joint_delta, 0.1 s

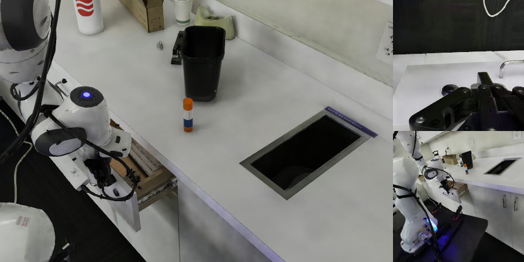R joints 31 28 0 -141 60 176 -14, 426 191 -81, 9 14 -99, 27 95 16, 0. Camera -142 -492 849, 63 41 -66, 55 -84 0

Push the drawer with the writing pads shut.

R504546518529506614499500
